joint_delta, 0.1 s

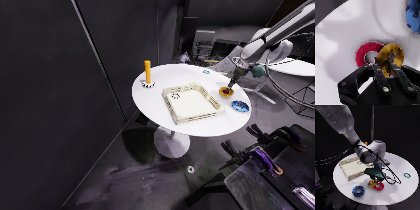R joints -16 32 -3 -118 5 150 -42, 553 -196 44, 0 0 -100, -35 94 0, 20. Camera 269 524 440, 63 -31 -71, -43 -90 1

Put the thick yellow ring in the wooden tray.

R501488499495499492501481
